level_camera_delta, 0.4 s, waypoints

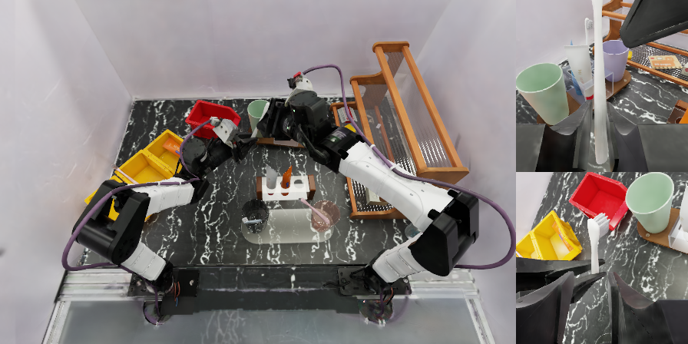R 12 566 491, -49 37 79, 83 45 31, 35. L -30 636 498, 78 -10 62, 62 3 -78, 10. Camera 849, -2 86 51, 100 2 0

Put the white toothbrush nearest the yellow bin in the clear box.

R499496501500501501499 L491505498496497499490
